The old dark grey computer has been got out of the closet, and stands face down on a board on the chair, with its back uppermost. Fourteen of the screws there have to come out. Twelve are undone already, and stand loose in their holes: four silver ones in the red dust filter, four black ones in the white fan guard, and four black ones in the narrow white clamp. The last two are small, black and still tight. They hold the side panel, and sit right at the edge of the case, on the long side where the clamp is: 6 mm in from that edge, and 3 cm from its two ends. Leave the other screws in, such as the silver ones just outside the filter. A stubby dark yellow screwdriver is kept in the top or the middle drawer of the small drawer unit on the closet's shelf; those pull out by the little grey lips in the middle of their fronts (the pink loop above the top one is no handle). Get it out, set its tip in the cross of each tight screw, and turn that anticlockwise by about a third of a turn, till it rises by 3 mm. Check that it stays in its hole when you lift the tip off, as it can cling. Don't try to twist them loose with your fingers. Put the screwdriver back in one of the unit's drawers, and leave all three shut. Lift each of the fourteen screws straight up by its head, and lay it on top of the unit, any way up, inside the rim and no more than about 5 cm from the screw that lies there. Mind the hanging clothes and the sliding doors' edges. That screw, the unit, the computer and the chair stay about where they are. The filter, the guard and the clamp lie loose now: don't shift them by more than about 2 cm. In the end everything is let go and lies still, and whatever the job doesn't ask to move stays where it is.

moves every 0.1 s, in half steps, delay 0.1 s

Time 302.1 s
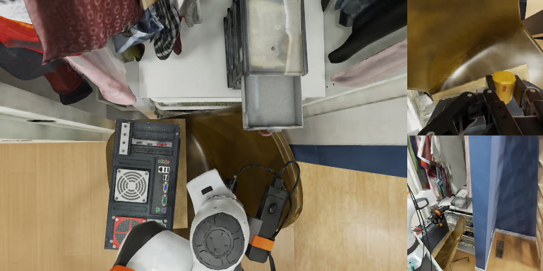C585 R528689211517598495475500403027e489532156

R493570508500486500490
R497568507501488498490
R498562510501490498490
R496560509500490500490
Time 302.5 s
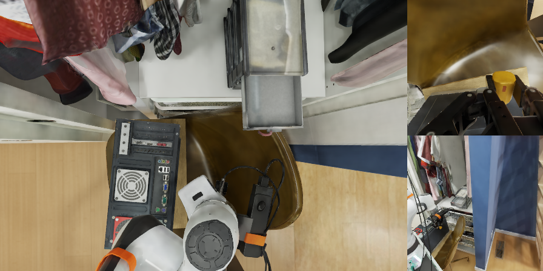C585 R526697209517598497484500401027e487537163

R496554509500492500490
R496548509500494500490
R498542510
R498540510500498500490
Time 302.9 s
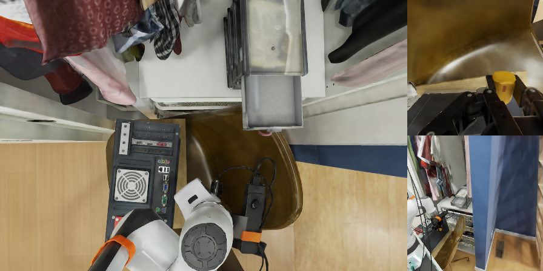C585 R525703208517598498490500400027e484542166

R498538510
R498536510500500500490
R498536510500500500490
R500532511
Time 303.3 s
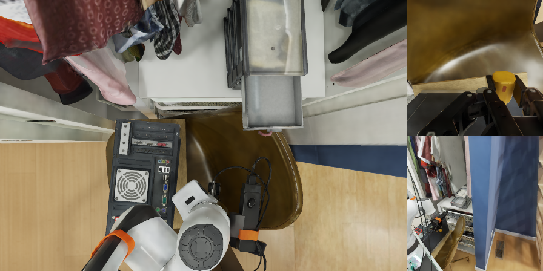C585 R525705207518598499493500400027e482545167

R500526511
R502522511
R502518511
R500516511
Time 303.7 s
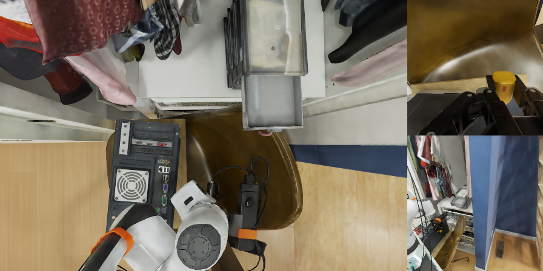C585 R525707207518598499495500400027e481546168

R500516511
R500516511
R502512507
R501508503
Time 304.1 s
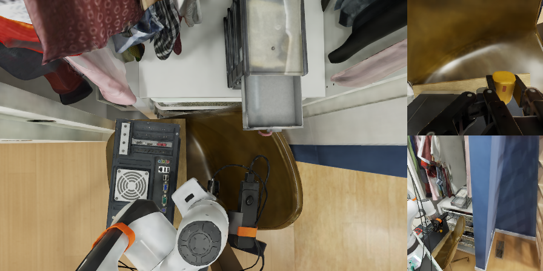C585 R525708209518598499492501400027e481548169

R499504497
R495502496
R493500495
R495498496
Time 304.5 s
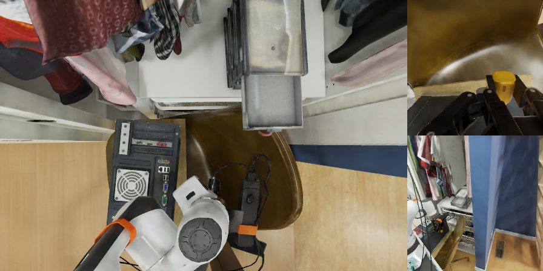C585 R525709209518598499492501400027e481549170

R497498497
R497498497
R497498497
hold
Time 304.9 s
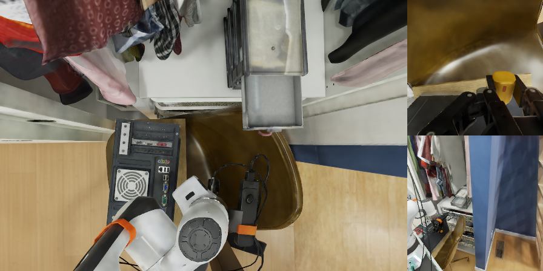C585 R525709209518598499492500400027e481549170

hold
R500496500
R500496500
R500496500
R500496500
R502496501
R503496499
hold
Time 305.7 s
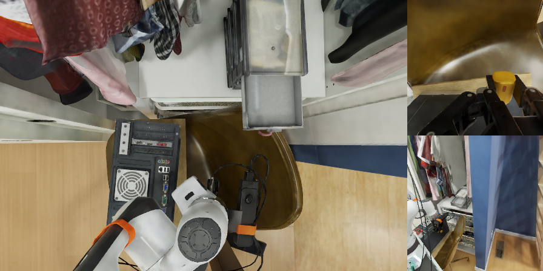C585 R525709209518598499492500400027e481549170

hold
hold
hold
hold
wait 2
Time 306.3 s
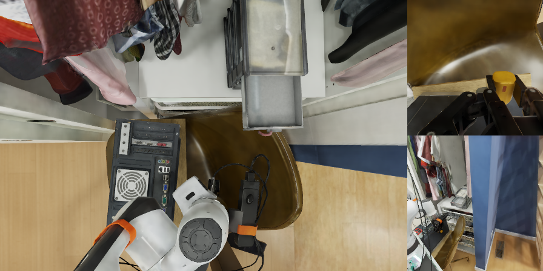C585 R525709209518598499492500400027e481549170

hold
hold
hold
hold
hold
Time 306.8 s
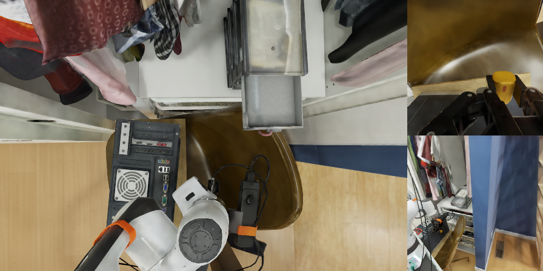C585 R525709209517598499492500400027e481548169

hold
R484498502
R469494503
R457484505499500502490
R454474504500500506490
R456464502499500508490
R461458500498500510490
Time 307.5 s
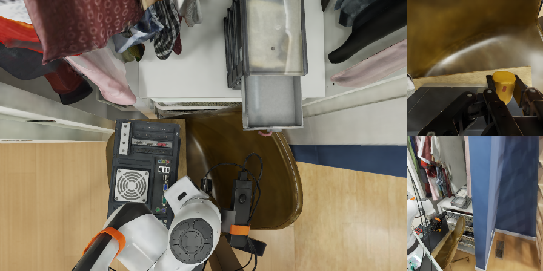C585 R519706209516599500493501400027e482545166

R455456500499502513490
R446456501499502515490
R444458502499500513490
R435462503499500515490
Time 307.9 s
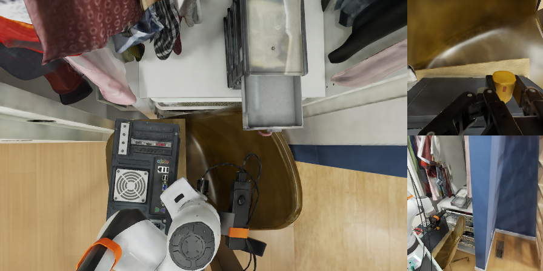C585 R516701210512599500493500400027e485539164

R426466504501500515490
R417470504500500517490
R426478504499500515490
R421482504499500515490
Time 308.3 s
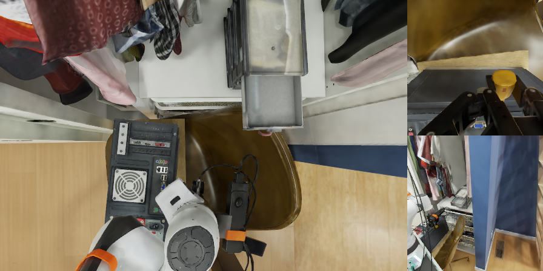C585 R511697210508600500492501400027e488535161

R423486505499500515490
R423488505499500515490
R431492506498500512490
R436494505498500510490
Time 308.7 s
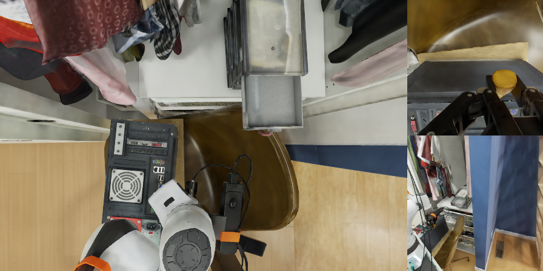C585 R507696210504600501492501400027e490533160

R440496507499500508490
R441498507498498506490
R441500509
R441500509
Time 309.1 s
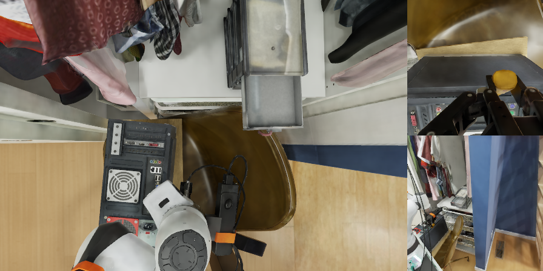C585 R503695210502600500492501400027e490532159

R444502511
R451502511
R459502512
R465502512
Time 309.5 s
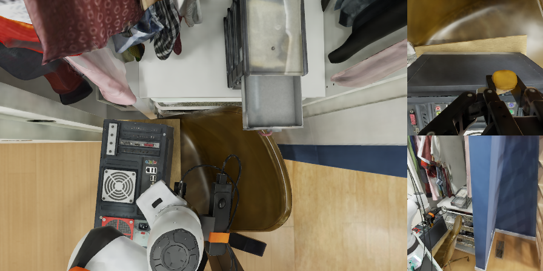C585 R501695209502600500493500400027e490532158

R467502513
R467502513
R468502511
R468502511
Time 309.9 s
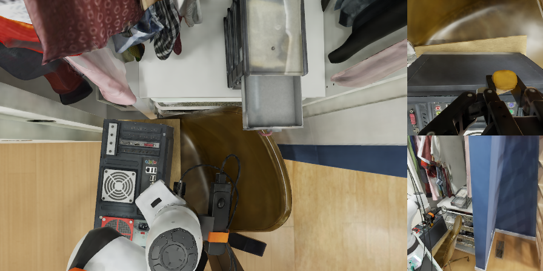C585 R500695209502600500493500400027e490532158

R468502511
R472502511
R479502511
R483502511
R490502509
R495502509
R501502509
R505502508
R510502508
R514500508
R517500506
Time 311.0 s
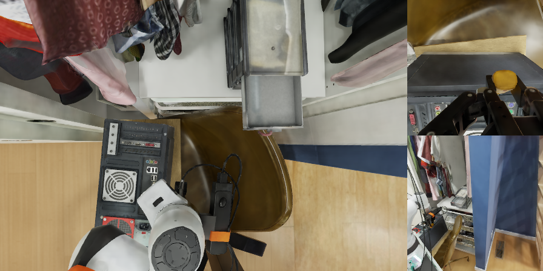C585 R502695210501600499493499400027e491532159

R519500505
R518500505
R518500505
R514498503
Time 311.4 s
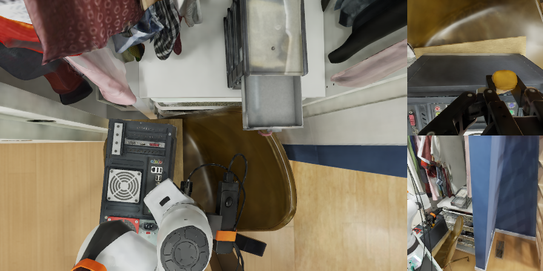C585 R505695210502600499492499400027e491532160

R516492504
R516484504
R511464521502506505490
R514444535503514503490
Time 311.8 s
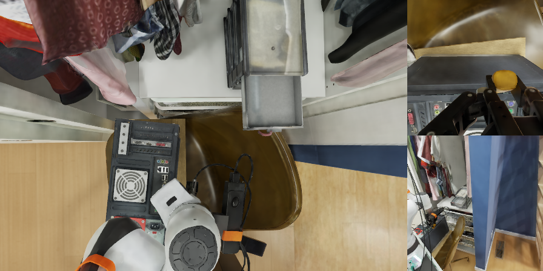C585 R508694210502600499492499400027e493530160

R511422560501524503490
R507410571501534503490
R502432550501526503490
R500458523502516501490
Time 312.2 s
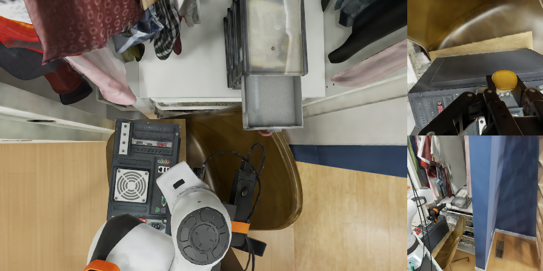C585 R509683221500600500480500402027e499526158

R502484505501508498490
R507496498
R508500501
R510498506
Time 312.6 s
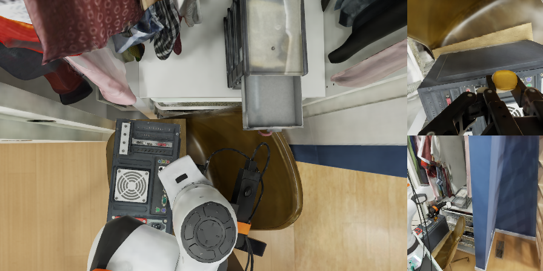C585 R508682220499600499476498403027e502523156

R509498510
R509498510
R505498508
R503500508
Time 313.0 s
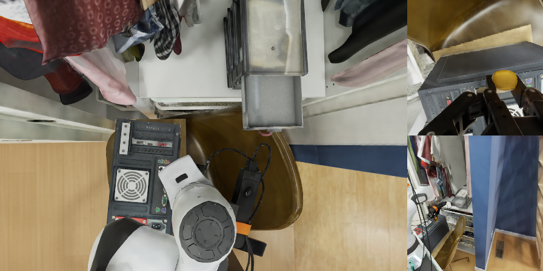C585 R509681220500600499476499403027e502523156

R502500507
R502500505
R502500505
hold
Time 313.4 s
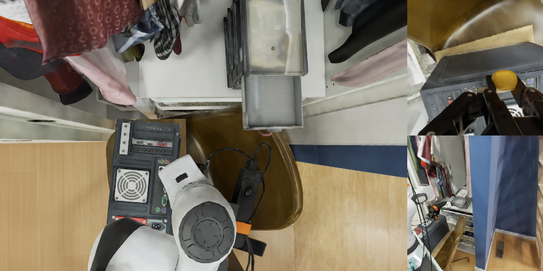C585 R509681221500600500476500403027e502523156

hold
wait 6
Re501500503
R499502502500502500490e502500505
R500502504500506500490e503500508
